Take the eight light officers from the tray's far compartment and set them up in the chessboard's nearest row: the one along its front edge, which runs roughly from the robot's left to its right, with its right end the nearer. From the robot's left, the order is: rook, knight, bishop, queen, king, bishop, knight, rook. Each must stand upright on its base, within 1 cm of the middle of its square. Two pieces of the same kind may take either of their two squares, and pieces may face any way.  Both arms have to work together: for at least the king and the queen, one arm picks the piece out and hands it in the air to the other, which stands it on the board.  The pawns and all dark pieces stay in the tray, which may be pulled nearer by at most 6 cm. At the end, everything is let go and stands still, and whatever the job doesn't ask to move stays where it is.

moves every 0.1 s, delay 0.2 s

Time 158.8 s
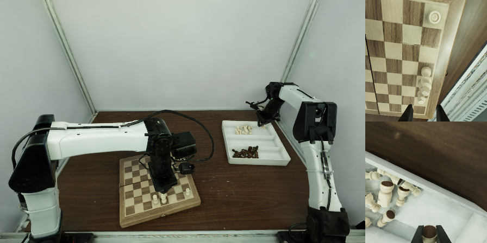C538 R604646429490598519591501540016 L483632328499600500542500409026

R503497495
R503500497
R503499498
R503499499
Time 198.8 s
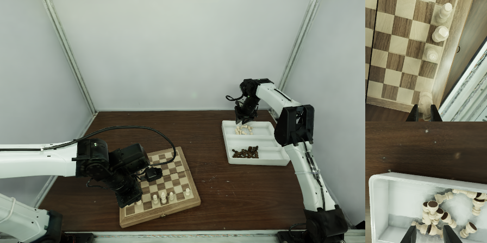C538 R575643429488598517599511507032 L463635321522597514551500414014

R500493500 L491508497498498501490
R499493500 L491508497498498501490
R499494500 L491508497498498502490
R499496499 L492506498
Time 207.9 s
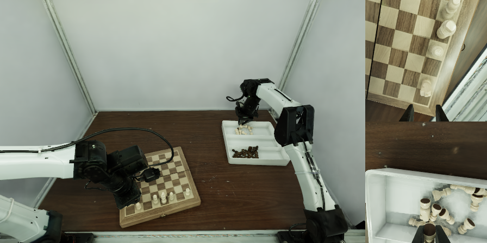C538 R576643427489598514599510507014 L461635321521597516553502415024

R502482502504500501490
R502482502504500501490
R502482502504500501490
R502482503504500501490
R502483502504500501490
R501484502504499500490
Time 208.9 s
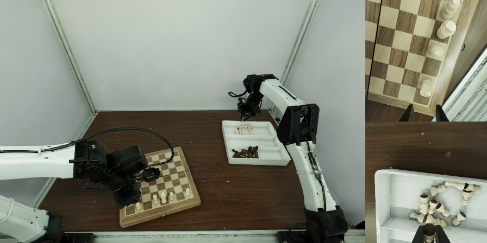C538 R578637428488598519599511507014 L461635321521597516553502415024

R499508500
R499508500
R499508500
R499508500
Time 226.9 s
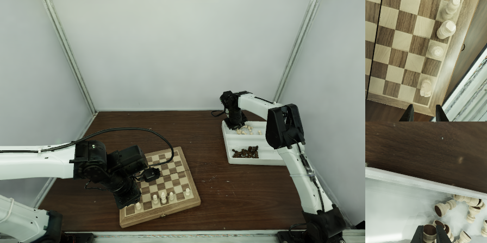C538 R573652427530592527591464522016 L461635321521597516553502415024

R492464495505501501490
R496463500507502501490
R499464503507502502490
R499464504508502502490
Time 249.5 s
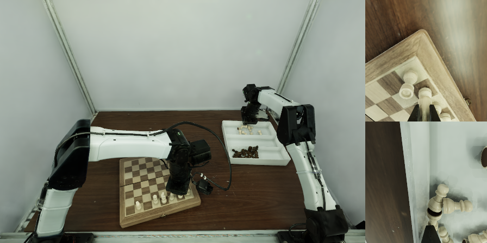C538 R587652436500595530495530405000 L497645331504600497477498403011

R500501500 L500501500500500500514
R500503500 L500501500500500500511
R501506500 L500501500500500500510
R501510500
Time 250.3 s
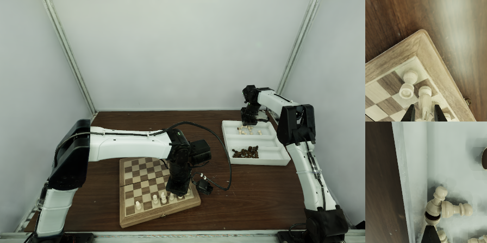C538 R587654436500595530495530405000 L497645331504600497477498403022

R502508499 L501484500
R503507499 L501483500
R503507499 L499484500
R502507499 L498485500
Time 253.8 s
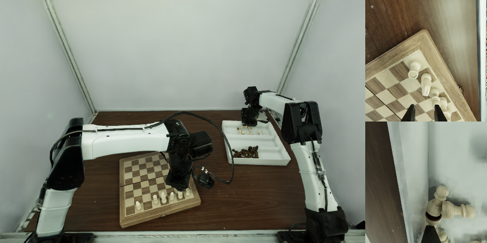C538 R587654436498593536495536407000 L498637332505600497477499403022

R503509483493502498500
R503509482493501498500
R504509482493502498500
R504509482493502498500
R503509481493502498500
R503509480493501498500
R503509479493501498500
R503509478493501498500
R503508476493502498500
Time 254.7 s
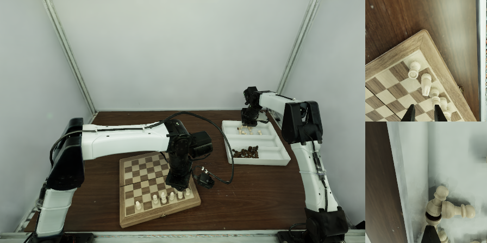C538 R587654436498593537495537407000 L498637332505600497477499403022

R503508474492502498500
R503508474492502498500
R503507477493502498500
R503504478494501498500
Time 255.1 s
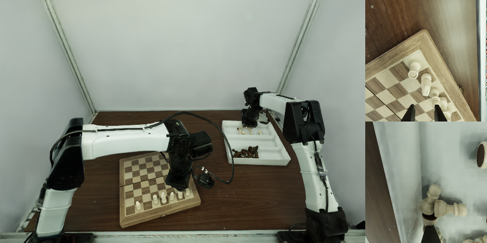C538 R587654434498593536495536407000 L498637332505600497477499403022

R503500480494501498500
R504493481494502497500
R503485483495502497500
R503478485495504494500
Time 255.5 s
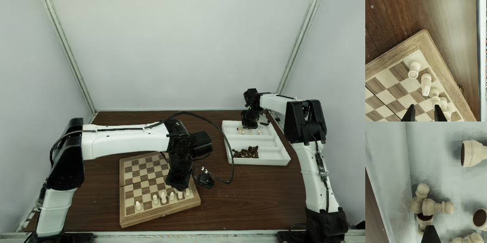C538 R586655432498594534495534406000 L498637332505600497477499403022

R503470490497507491500
R503465493497510485521
R501470492496512481521
R501484487493511482517
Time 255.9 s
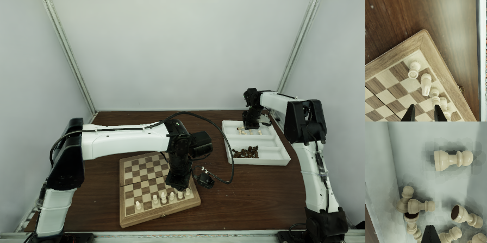C538 R588652428503596528493528404002 L498637332505600497477499403022

R504498481491510484500
R510503481491508488500
R511499486495506491500
R509494492498504494500
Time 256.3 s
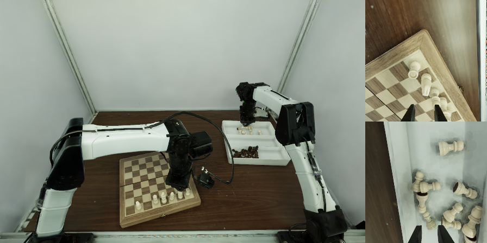C538 R585646428516596525490527404020 L498637332505600497477499403022

R507493495500503495500
R506493497500502496500
R505493498501502496500
R505493498501502497500
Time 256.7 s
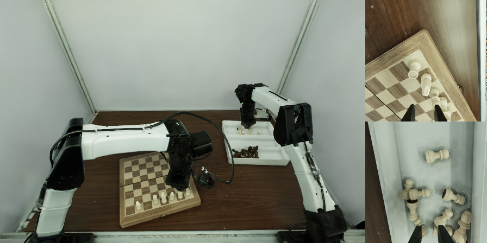C538 R586647426520596521488523404020 L498637332505600497477499403022

R503494500
R501495500
R500495500
R499495500
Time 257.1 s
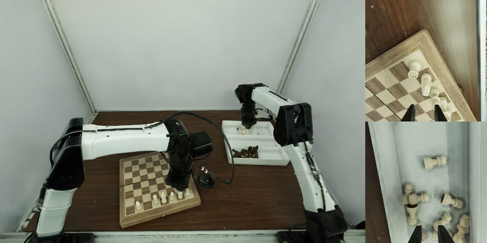C538 R588647425524595520487524404020 L498637332505600497477499403022

R499495500
R499496500
R499496500
R499496500
R499496500
R499496500
R499497501
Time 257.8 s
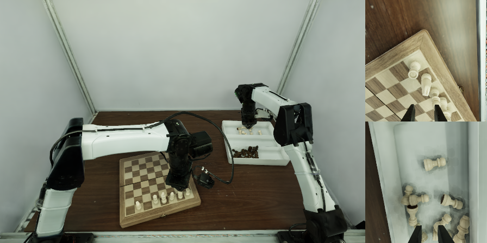C538 R588646425524595520487524404020 L498637332505600497477499403022

hold
hold
hold
hold
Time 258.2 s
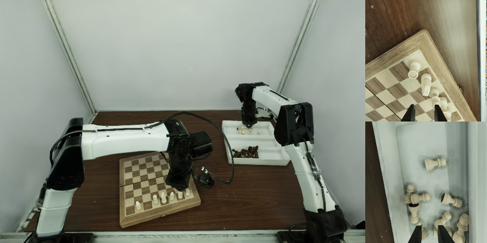C538 R588645425524595521487525404020 L498637332505600497477499403022

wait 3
R499501502
R499501503501499502500
R499500506502498504500
R499500509503498507500
R499500511504497509500
R499499511504496510500
R501498511504496510500
R502496512505496510500
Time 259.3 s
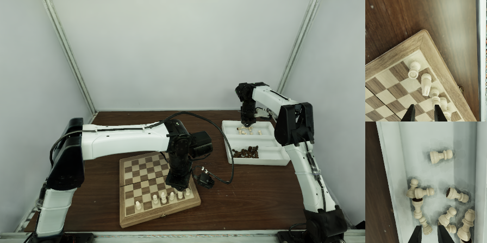C538 R586646427519595524487526404020 L498637332505600497477499403022

R501496510505497508500
R500498508504497506500
R499502507503497504500
R500505506502497503500
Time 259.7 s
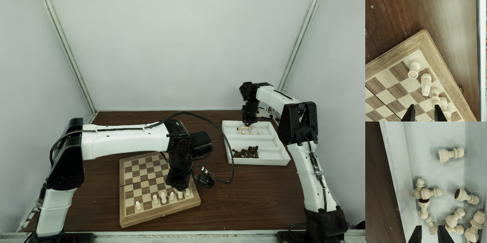C538 R587646429512596527486528405020 L498637332505600497477499403022

R502509505501498502500
R503512505
R504514504
R504516503
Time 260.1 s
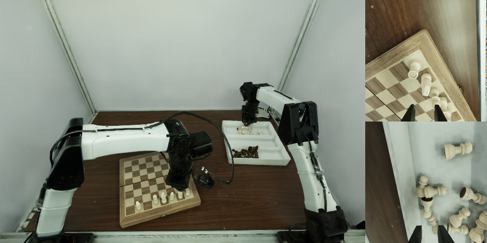C538 R586647431509595529487530405020 L498637332505600497477499403022

R504516501
R503513502
R503513502
R503511503
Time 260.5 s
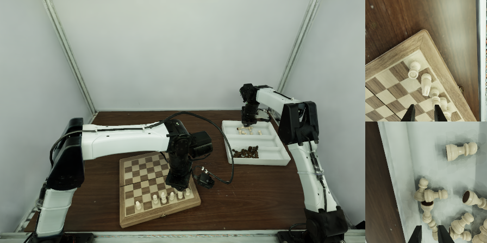C538 R587649431509595529487530406020 L498637332505600497477499403022

R504510503
R504510504
R504511505
R503511506
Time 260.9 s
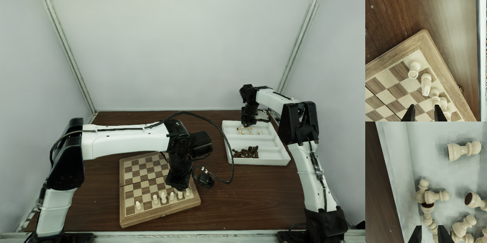C538 R587650431509595530487531406020 L498637332505600497477499403022

R503511506
R503513504
R503518501496499501500
R504519500496499501500
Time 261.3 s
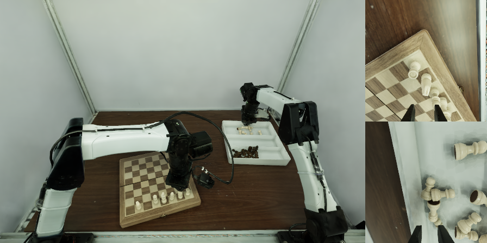C538 R587648433509594532487533407020 L498637332505600497477499403022

R504520500496499501500
R504519498496499500500
R502513498
R499505499
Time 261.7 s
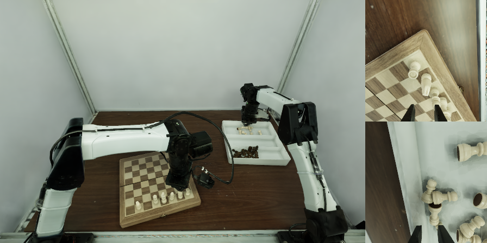C538 R587650433508595531487532406020 L498637332505600497477499403022

R498500500
hold
R498499500
hold
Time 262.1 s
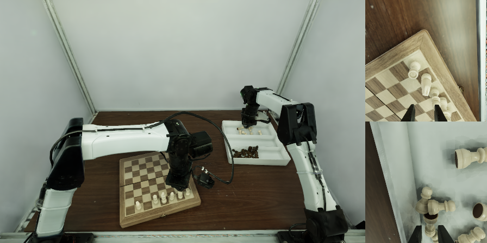C538 R588653433508595529487530405020 L498637332505600497477499403022

R500499500
R501500500
R502502500
R502503501
R502505502
R502505503
R502507503
R502508502
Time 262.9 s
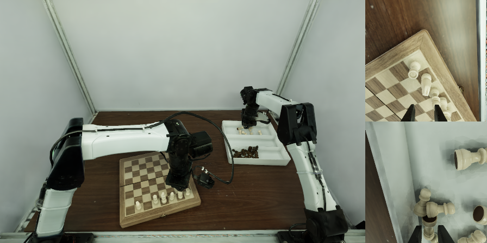C538 R588654433508595529487530405020 L498637332505600497477499403022

R502507502
R503508501
R503508500
R503508500
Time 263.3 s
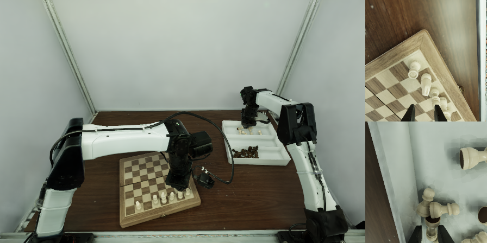C538 R588654434508595530488531406020 L498637332505600497477499403022

R503508500
R503508499
R503507499
R502504499
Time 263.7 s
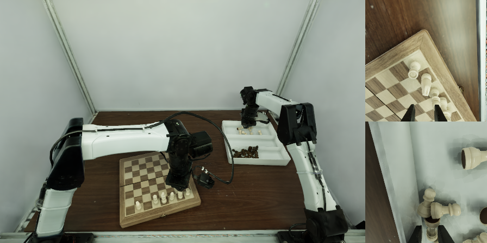C538 R588654434508595530488531406020 L498637332505600497477499403022

hold
hold
hold
hold
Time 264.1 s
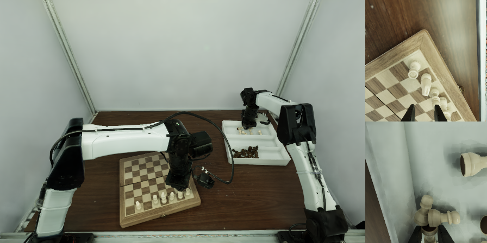C538 R589656434508595529487530405020 L498637332505600497477499403022

R499499500500500500488
R499499500500500500488
R499499500500500500493
R499499500500500500494
R499499500500500500494
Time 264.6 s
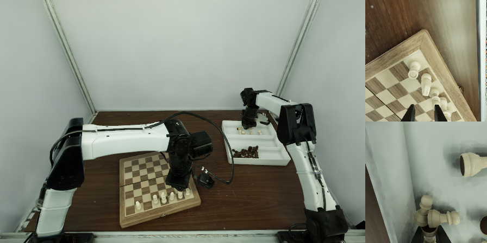C538 R589656434508595529487530405016 L498637332505600497477499403022

R499499500500500500494
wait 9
R501497501
R500495501
R500489500
R499485499
R499477495
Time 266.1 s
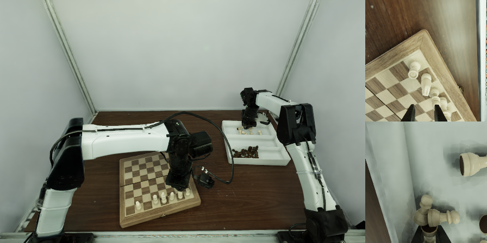C538 R589656434508595529487530405016 L498637332505600497477499403022

R498471493
R497466489
R497457489
R497454492504501501490
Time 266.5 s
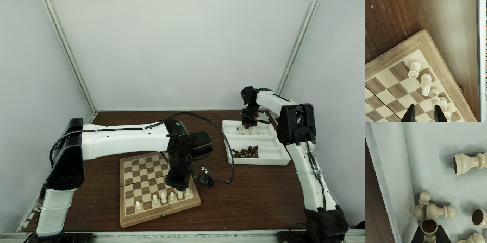C538 R589654432509596526487527405016 L498637332505600497477499403022

R496453495506501501490
R496459499507501501490
R495467500506500501490
R496473500505500501490
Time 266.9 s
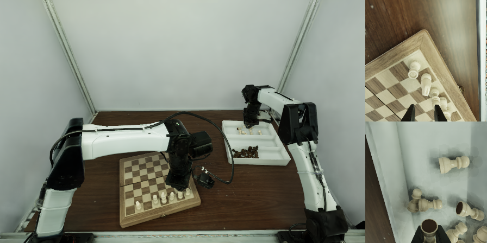C538 R589650430509597524487525404016 L498637332505600497477499403022

R496476500504500501490
R496476500505500501490
R496476500505501501490
R496477501505501501490
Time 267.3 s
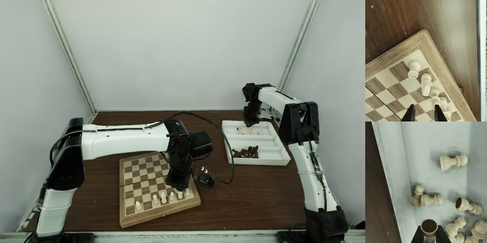C538 R589648429509596525487526404016 L498637332505600497477499403022

R497482501504500501490
R499494500
R501505499
R501510498
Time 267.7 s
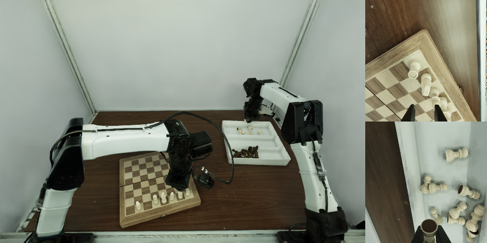C538 R588640430508595530487531406016 L498637332505600497477499403022

R501509499
R501506501
R501504502
R501504502
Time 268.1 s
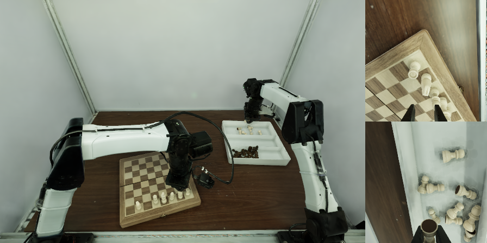C538 R588641429508595529487530406016 L498637332505600497477499403022

R501504502
R501504501
R501504500
R500504500
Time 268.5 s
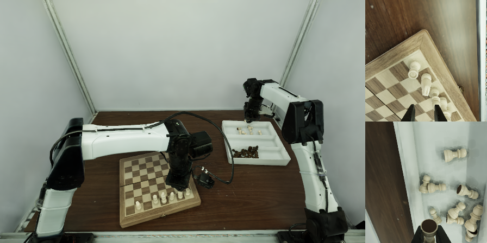C538 R588641430508595530487531406016 L498637332505600497477499403022

R500504500
R500504500
R501504500
R500504500
R500504500
R500503500
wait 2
R500497500
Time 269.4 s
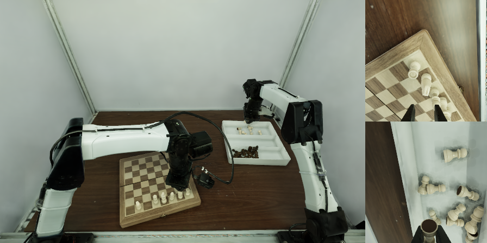C538 R588642430508595529487530405016 L498637332505600497477499403022

R500497500
R496491498500499501490 L502494505501498498511
R492484495500497503490 L503488510502497495511
R480475487499493507490 L508479521504494489507
